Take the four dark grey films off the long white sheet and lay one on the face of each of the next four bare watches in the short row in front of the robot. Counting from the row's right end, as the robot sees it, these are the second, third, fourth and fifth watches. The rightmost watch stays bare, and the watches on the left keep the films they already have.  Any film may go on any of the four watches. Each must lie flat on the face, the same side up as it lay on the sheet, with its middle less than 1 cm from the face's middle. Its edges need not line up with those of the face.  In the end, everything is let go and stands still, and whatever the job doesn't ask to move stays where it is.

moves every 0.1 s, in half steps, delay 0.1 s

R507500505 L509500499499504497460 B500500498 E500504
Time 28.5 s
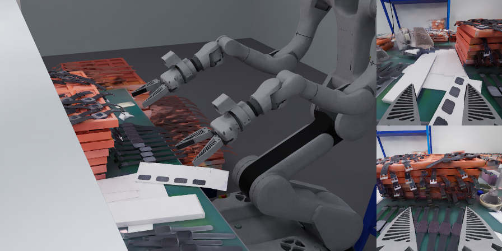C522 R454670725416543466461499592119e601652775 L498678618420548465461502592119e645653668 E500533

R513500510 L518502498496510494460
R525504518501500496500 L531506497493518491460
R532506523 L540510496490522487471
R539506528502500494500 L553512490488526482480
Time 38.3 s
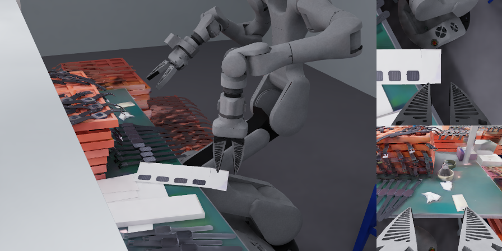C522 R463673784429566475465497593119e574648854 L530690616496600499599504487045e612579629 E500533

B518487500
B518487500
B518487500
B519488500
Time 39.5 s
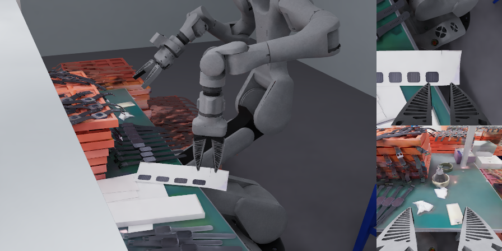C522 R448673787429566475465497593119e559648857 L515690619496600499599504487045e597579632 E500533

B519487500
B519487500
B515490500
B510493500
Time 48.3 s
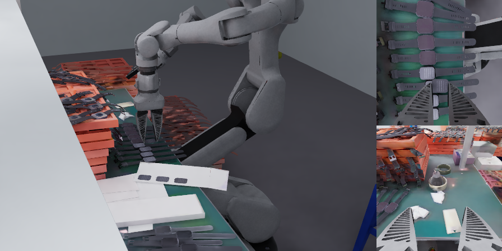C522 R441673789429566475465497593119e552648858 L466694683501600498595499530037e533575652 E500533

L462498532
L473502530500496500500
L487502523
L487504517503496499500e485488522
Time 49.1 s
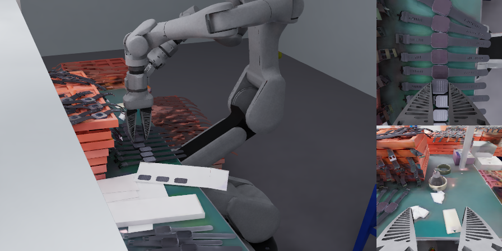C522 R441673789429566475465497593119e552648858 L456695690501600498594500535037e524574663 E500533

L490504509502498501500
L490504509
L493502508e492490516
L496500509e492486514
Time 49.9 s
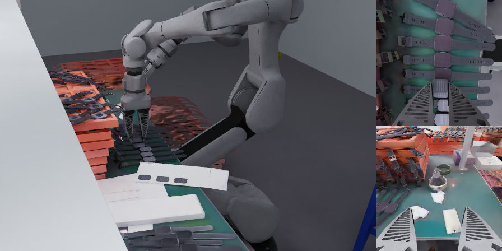C522 R441673789429566475465497593119e552648858 L454697691501600498593500536037e522573666 E500533

L499496504
hold
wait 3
L500502506
L500502511
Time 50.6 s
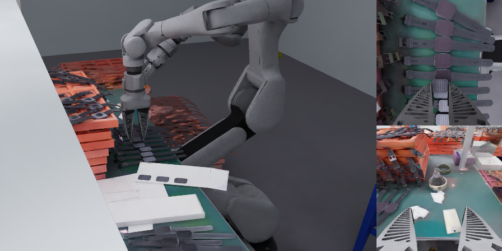C522 R441673789429566475465497593119e552648858 L454696692500600498593500536037e522572666 E500533

L501502509
L501502509498502499500
L502504511
L502504507
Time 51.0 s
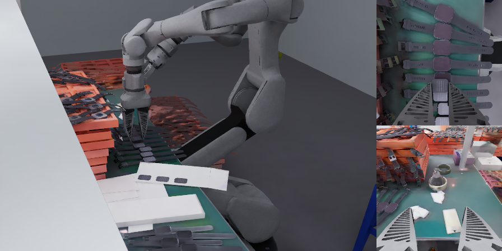C522 R441673789429566475465497593119e552648858 L454696694500600498594500534037e521572667 E500533

L502506505500502500500
L503508508
L502506507e496494511
L500508506500502500500e493494512
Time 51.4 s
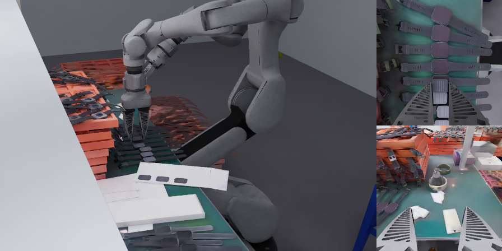C522 R441673789429566475465497593119e552648858 L454697696501600498594500533037e521573668 E500533

L493504506500504500500
L497506503
L500506500
L503508499
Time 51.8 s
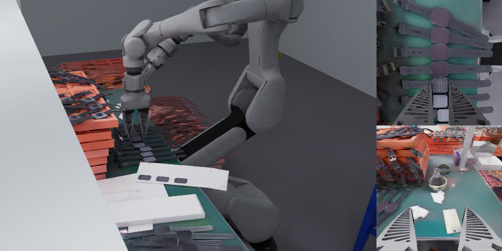C522 R441673789429566475465497593119e552648858 L453698697501600499595500532037e520572670 E500533

L504506500498500499514
L504504500498502499510
L503502497498500499505
L501502496
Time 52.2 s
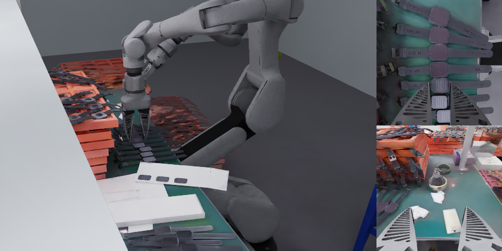C522 R441673789429566475465497593119e552648858 L454699697501600498595500531046e520572670 E500533

hold
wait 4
L500492500
L500484500
L513474488501504503500
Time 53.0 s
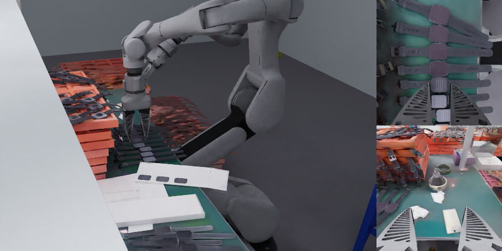C522 R441673789429566475465497593119e552648858 L454699697501600498595499532046e520572669 E500533

L530468477501508503500
L532472455499510502500
L530478439499512502500
L525482447501510503500
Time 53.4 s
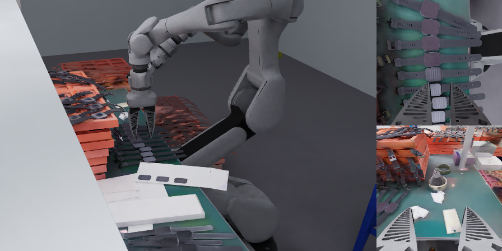C522 R441673789429566475465497593119e552648858 L460694691501600498597500526046e525568662 E500533

L523486447501508503500
L526488437501510503500
L522490444501510503500
L518490443501510503500
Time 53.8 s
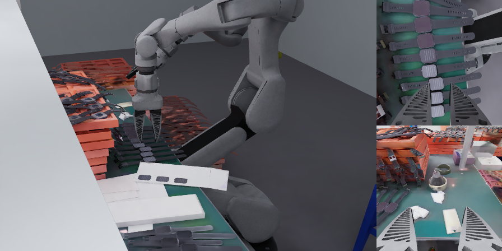C522 R441673789429566475465497593119e552648858 L466693679500600498598501520046e533565654 E500533

L520492437502512501500
L517492444502510501500
L513494443501510503500
L514496435501510503500
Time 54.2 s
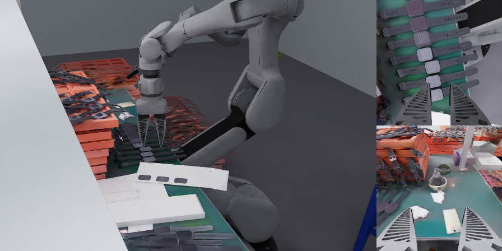C522 R441673789429566475465497593119e552648858 L470692667499600498599501512046e540563648 E500533

L514496441501508503500e527486485
L510498440501510503500e521488489
L499494435500512504500
L501496441501510503500
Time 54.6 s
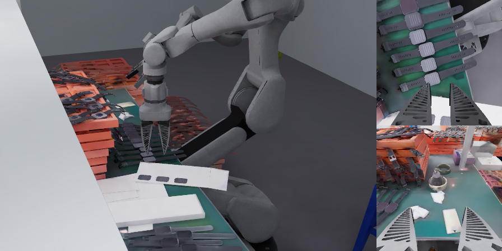C522 R441673789429566475465497593119e552648858 L473693654498600498600502505046e546562645 E500533

L503502441502510501500
L500506434500510500500
L503510441500508500500
L496512449502510501500
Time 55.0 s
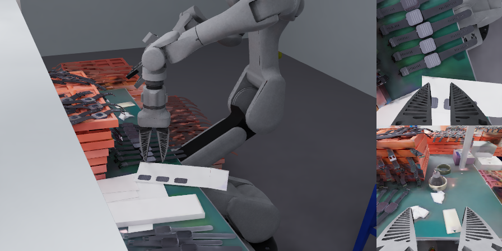C522 R441673789429566475465497593119e552648858 L473693641497600498600503498046e548563643 E500533

L490514453502510501500
L488514459500508500500
L490512470500508500500
L493508484
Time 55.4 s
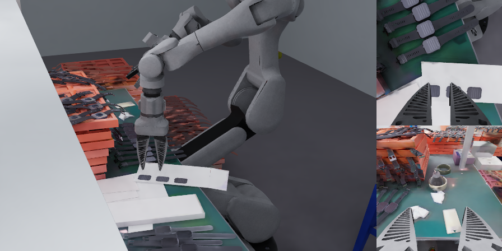C522 R441673789429566475465497593119e552648858 L472696631497600498600503493046e545566644 E500533

L488506491e480500514
L483506494502504501500e476500517
L476500495501506503500
L484504498
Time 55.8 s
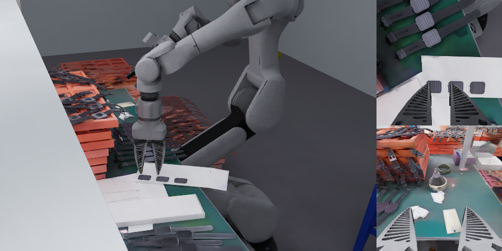C522 R441673789429566475465497593119e552648858 L470697628498600498600502491046e542568646 E500533

L487506499
L485506499
L485506501501504503500
L489504502
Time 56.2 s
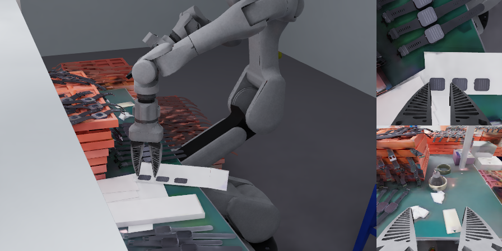C522 R441673789429566475465497593119e552648858 L468698626497600498599503490046e539570648 E500533

L492502503
L494500504e493496508
L495498507e493494508
L491492507
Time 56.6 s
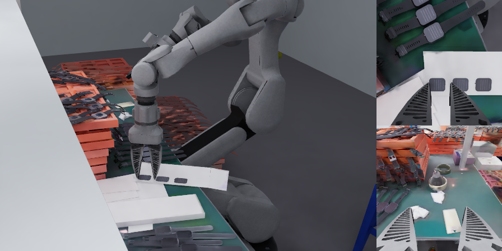C522 R441673789429566475465497593119e552648858 L468700626497600498599502489046e538570649 E500533

L491494507
L497498501
hold
hold
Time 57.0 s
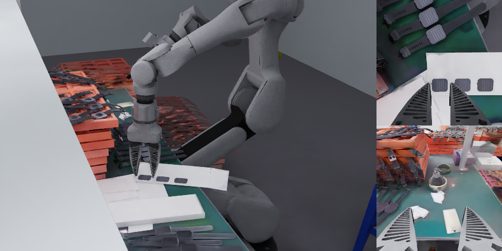C522 R441673789429566475465497593119e552648858 L467699627496600498599503488046e538570649 E500533

hold
hold
hold
L500504500
L498510499
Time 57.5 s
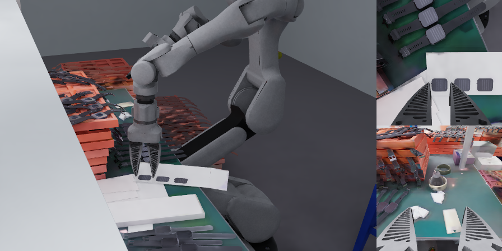C522 R441673789429566475465497593119e552648858 L467699627496600498599504488046e537570649 E500533

L500512500
L504512501
L502508501
L502506501e491504507
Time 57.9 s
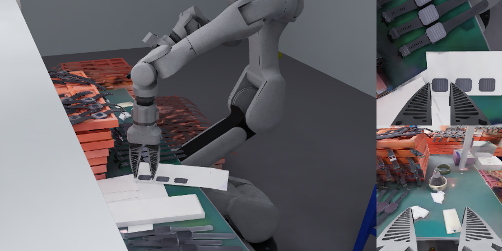C522 R441673789429566475465497593119e552648858 L466700626496600498599504488046e537570650 E500533

L501504503
hold
hold
hold
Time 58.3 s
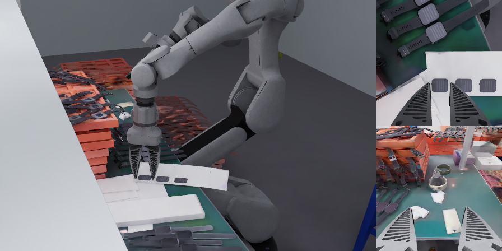C522 R441673789429566475465497593119e552648858 L466701626496600498599504488046e536570650 E500533

L502500501501500498495
L502500501501500498495
L502502501501500498494
L502502501500500500494
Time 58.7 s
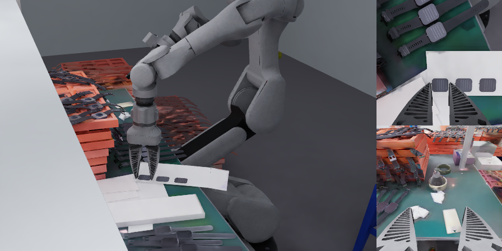C522 R441673789429566475465497593119e552648858 L466701626496600498599503488040e536571651 E500533

L504502501500500500494
L501500498500498500494
L500500496498498499495
L501500496500500500495
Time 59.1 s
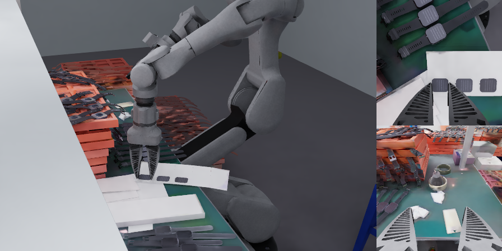C522 R441673789429566475465497593119e552648858 L466701627496600499599503488037e536571650 E500533

L503500499500500500507
hold
hold
hold
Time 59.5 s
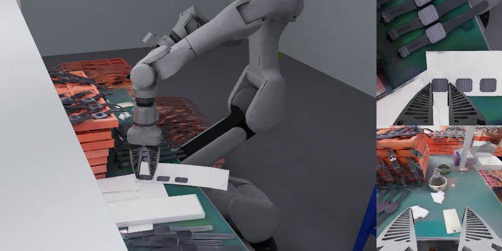C522 R441673789429566475465497593119e552648858 L467701627497600499599503488036e536571650 E500533

hold
L501488498
L501476498
L515470510500496500500
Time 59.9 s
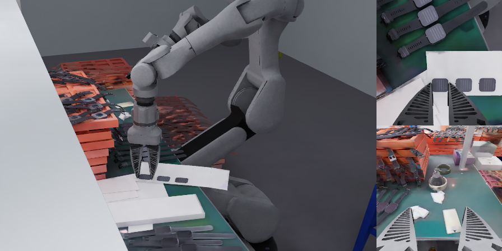C522 R441673789429566475465497593119e552648858 L467700627497600499599503488036e537569650 E500533

L529470524500492500500
L528470545500490500500
L518468558500488500500
L512474552500490500500
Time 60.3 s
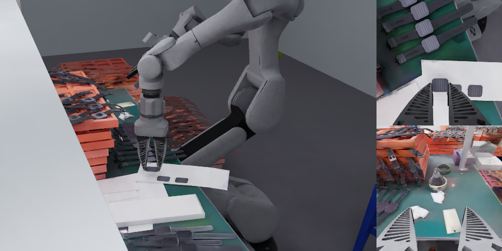C522 R441673789429566475465497593119e552648858 L472695633498600498600502494036e543563647 E500533

L503480553500492500500
L499484564500490500500
L497486559499492502500
L490486560501492503500
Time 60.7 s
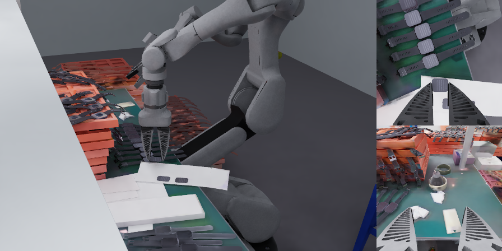C522 R441673789429566475465497593119e552648858 L474692645499600498600501501036e545558647 E500533

L484488569502490501500
L486490559500492500500
L486494559500492500500
L482494568500490500500
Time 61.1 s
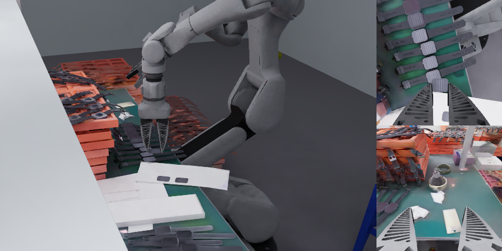C522 R441673789429566475465497593119e552648858 L472691656499600498600501507036e542555649 E500533

L484498558500492500500
L484500558500492500500
L480500567500490500500
L484502558500492500500
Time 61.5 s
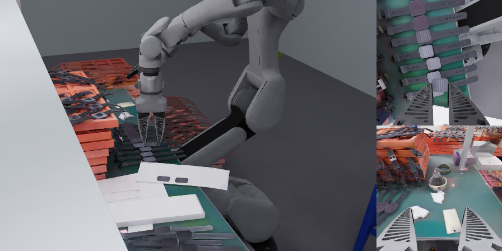C522 R441673789429566475465497593119e552648858 L469690668499600498599501514036e538555653 E500533

L484504558499492497500
L479504567501490498500
L480504559500492500500
L479508554500492500500
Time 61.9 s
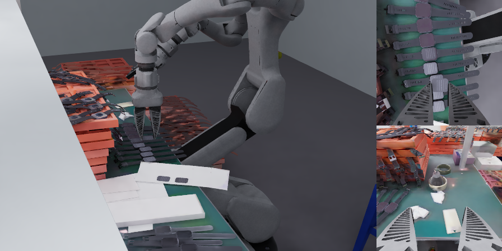C522 R441673789429566475465497593119e552648858 L465690680500600498598501521036e531556660 E500533

L474508563500490500500
L477508555501492498500
L479510550501492498500e471528530
L478510547501492498500e474528529
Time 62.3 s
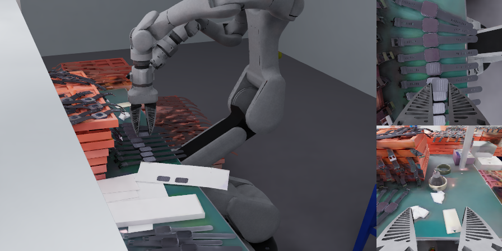C522 R441673789429566475465497593119e552648858 L460690690500600498596501527036e525558666 E500533

L486516542499494497500
L486512535501496498500
L490506526
L491508518500496500500
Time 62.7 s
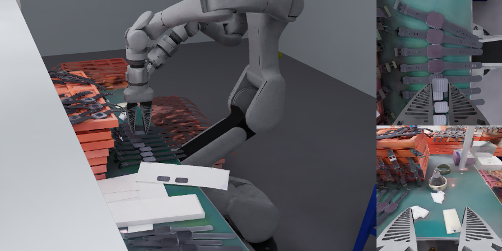C522 R441673789429566475465497593119e552648858 L456692697500600498595500530036e521562671 E500533

L492508516
L488510515501496498500
L489508513
L492506516
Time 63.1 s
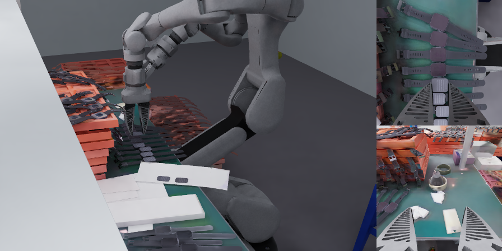C522 R441673789429566475465497593119e552648858 L454694698501600497594500533036e519564674 E500533

L492506516502498501500
L490506515
L494506510
L497502507
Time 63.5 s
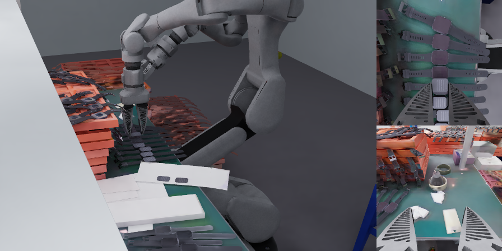C522 R441673789429566475465497593119e552648858 L452695700501600498594500534036e518566676 E500533

L497500507
L498500506
L500500506
L500500504
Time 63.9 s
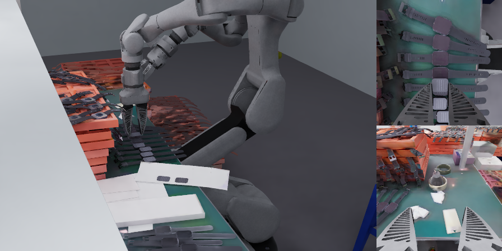C522 R441673789429566475465497593119e552648858 L452695701501600498594500534036e517566677 E500533

hold
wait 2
L498500506
L496502511
L496502509
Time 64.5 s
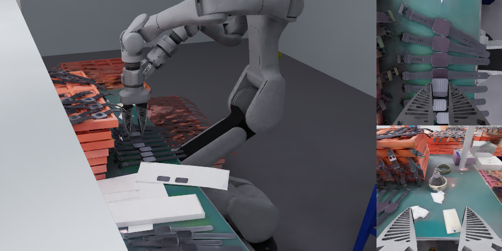C522 R441673789429566475465497593119e552648858 L452695702501600498594500534036e517566677 E500533

L496504509
L496504509
L499504508500498500500
L497504507
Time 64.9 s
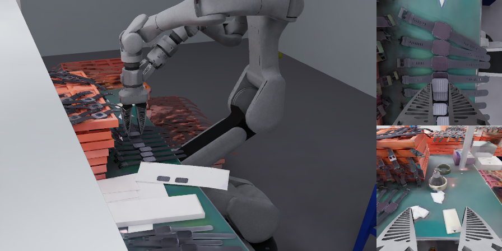C522 R441673789429566475465497593119e552648858 L451696704501600498594500534036e516567679 E500533

L497506507
L497506507
L498508506
L499510504500498500500
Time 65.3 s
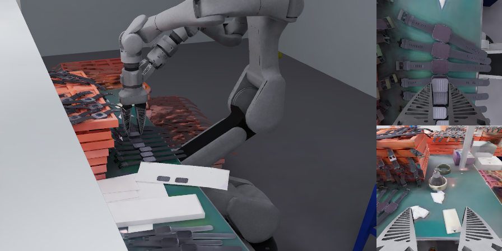C522 R441673789429566475465497593119e552648858 L451697705501600499594500534036e516568680 E500533

L499508502
L500506500
L498506499
L498502499500498500514
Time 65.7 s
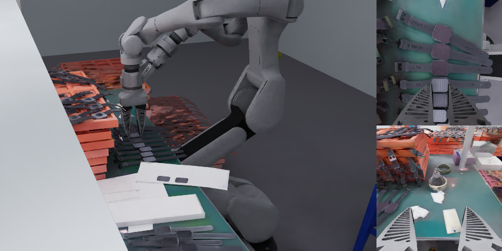C522 R441673789429566475465497593119e552648858 L451699706501600499594500535036e515569680 E500533

L500500500500498500510
L501500498498500499505
hold
hold
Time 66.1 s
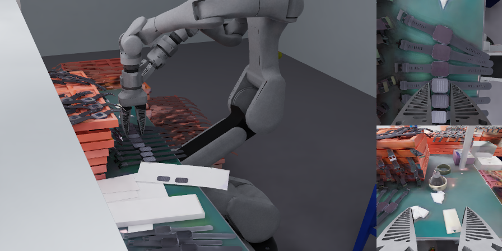C522 R441673789429566475465497593119e552648858 L450699707501600499594500535046e515569681 E500533

hold
hold
hold
hold
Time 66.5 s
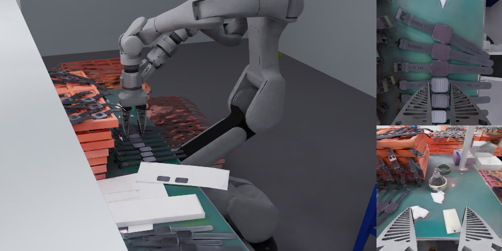C522 R441673789429566475465497593119e552648858 L450699706501600498594500535046e515569681 E500533

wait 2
L498490499
L498482499
L513476490502502501500
L529474479502506501500
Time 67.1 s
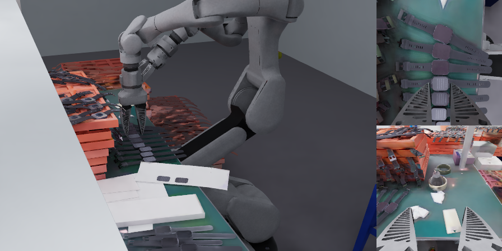C522 R441673789429566475465497593119e552648858 L451697706501600498594499535046e516568680 E500533

L536478458499508502500
L535482443499510502500
L522486453501508503500
L520486454501508503500
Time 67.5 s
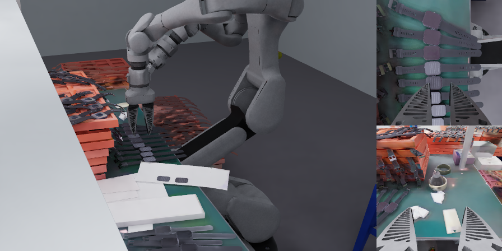C522 R441673789429566475465497593119e552648858 L458694697501600498595499530046e521563671 E500533

L525488445501510503500
L521490457501508503500
L520492454501508503500
L523494445502512501500e542496452
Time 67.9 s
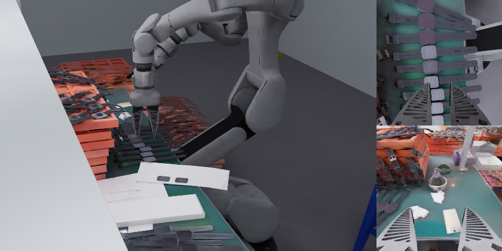C522 R441673789429566475465497593119e552648858 L463693687500600497597501524046e527560662 E500533

L520492454504508501500e537498459
L524496456504508501500
L523496445501510503500
L517494455502508501500
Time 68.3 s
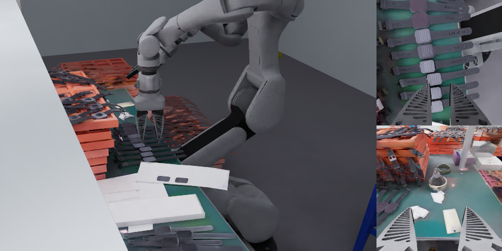C522 R441673789429566475465497593119e552648858 L468692676499600497598501518046e534559655 E500533

L517494455502508501500
L520498443501512503500
L517498455501508503500
L517496455504508501500
